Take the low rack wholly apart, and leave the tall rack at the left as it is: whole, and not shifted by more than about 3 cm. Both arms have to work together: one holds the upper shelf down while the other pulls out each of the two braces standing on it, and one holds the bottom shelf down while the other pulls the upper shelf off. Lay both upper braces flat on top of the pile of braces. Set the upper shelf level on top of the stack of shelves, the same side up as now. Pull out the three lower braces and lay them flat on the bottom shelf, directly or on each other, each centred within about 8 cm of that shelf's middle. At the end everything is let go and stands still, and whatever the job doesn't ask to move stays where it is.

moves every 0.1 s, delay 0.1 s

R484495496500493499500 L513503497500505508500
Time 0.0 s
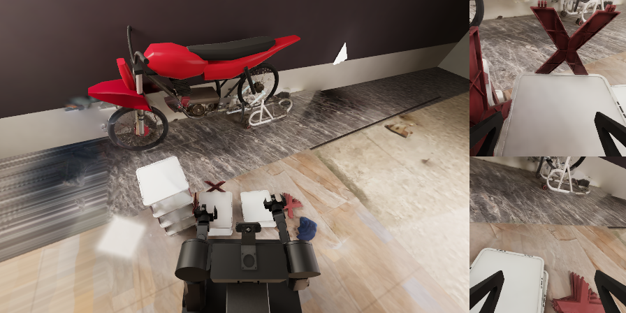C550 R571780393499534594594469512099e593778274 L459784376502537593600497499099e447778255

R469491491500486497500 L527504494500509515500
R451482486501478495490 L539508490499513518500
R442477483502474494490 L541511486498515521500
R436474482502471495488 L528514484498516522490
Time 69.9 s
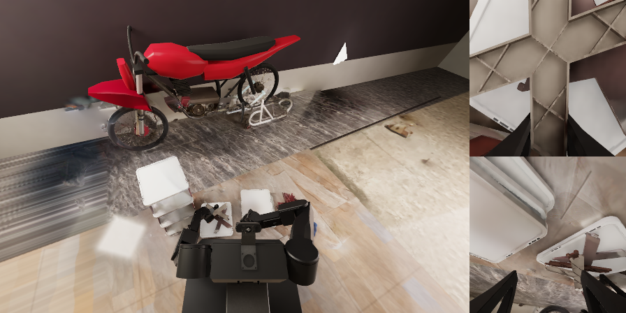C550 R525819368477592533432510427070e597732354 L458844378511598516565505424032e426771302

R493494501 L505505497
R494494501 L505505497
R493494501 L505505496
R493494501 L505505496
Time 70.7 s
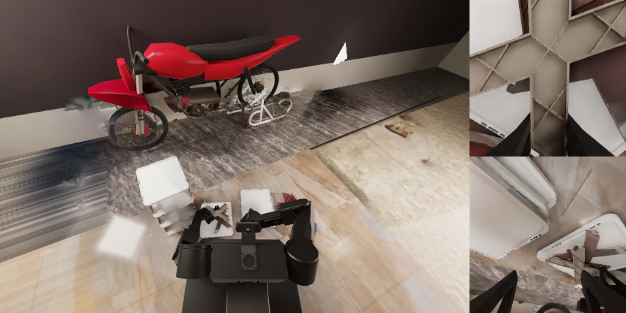C550 R525817368477591534433510427070e598731354 L459846377512598514566503425032e427771303

R498500500
hold
hold
hold
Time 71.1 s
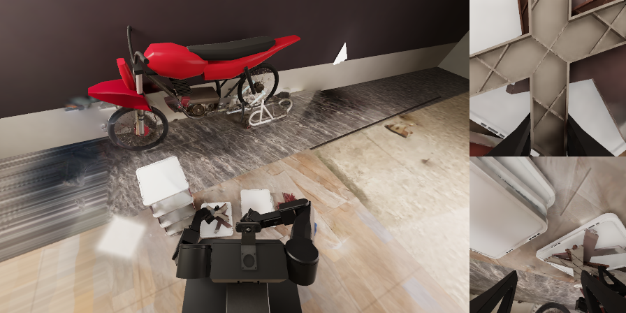C550 R525817368476591534433510426070e598731354 L459846377512598514566503424032e427771303

hold
L500499500500500500514
L500499500500500500514
L499484499501500500517
L498470498501500500508
L500449501505500498512
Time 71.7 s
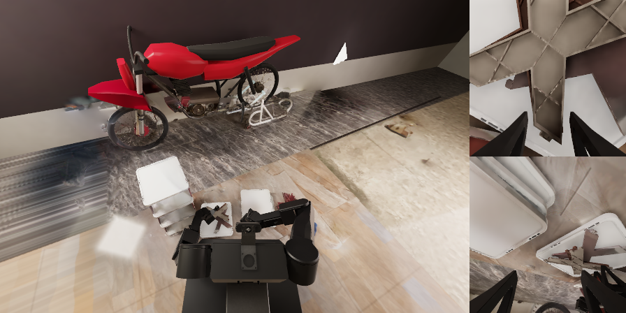C550 R525817368476591534433510426070e598731354 L459843376510599512565503424046e427771302

L496442496505501498510
L495441494507501498514
L496441497508501499510
L499451496507501499510
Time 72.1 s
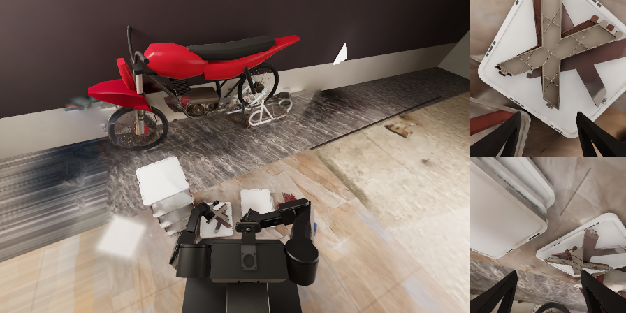C550 R525817368476591534433510426070e598731354 L459821377513598517565505424062e424771298

L498461497506501499506
L498481494e485493494
L495494493e487494495
L495502491
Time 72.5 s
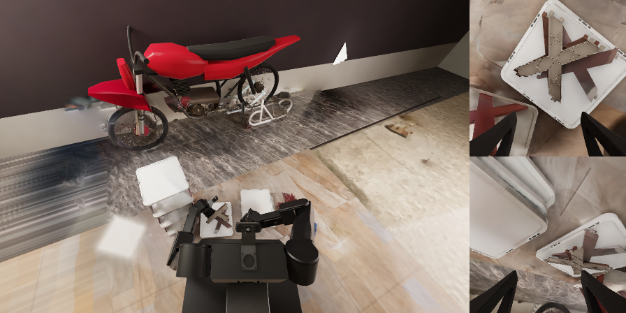C550 R525817368476591534433510426070e598731354 L459808378514596523565509425069e421770296

L500501493
L501501493
L500501493
L500502494
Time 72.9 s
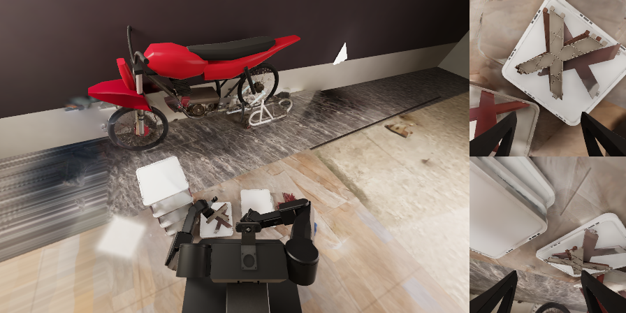C550 R525817368476591534433510426070e598731354 L458808378513596523565509424069e419769296

L500502496
hold
hold
hold
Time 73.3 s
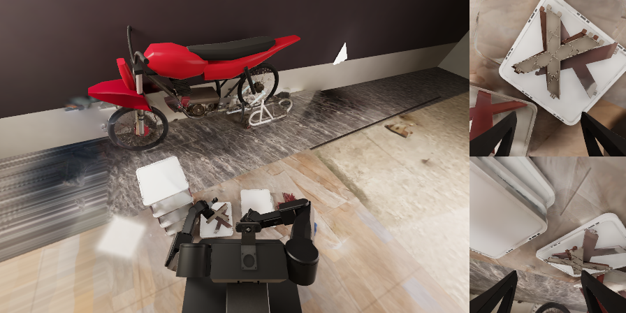C550 R525817368476591534433510426070e598731354 L459809377514596523564509424069e419769295

hold
hold
hold
hold
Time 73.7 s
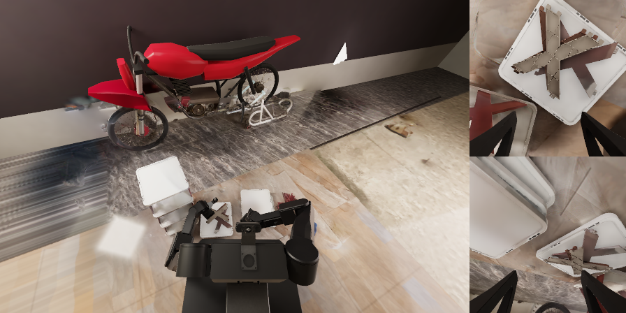C550 R525817368476591534433510426070e598731354 L459809376514596523564509424069e419769295

hold
hold
hold
hold
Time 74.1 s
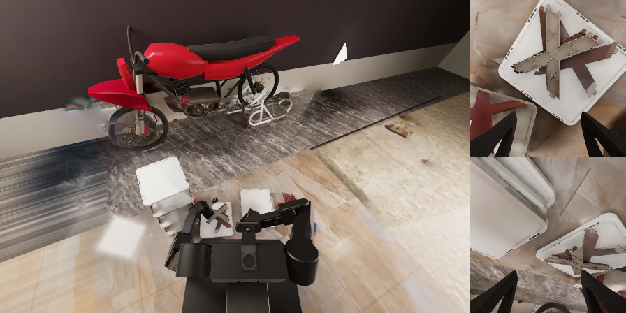C550 R525817368476591534433510426070e598731354 L459809376514596523564509424069e419769295

hold
hold
hold
hold
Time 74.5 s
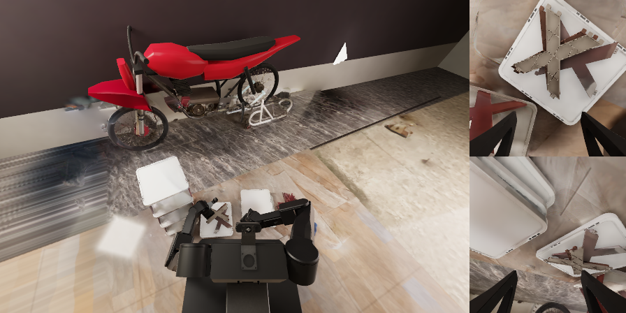C550 R525817368476591534433510426070e598731354 L459809376514596523564509424069e419769295

done
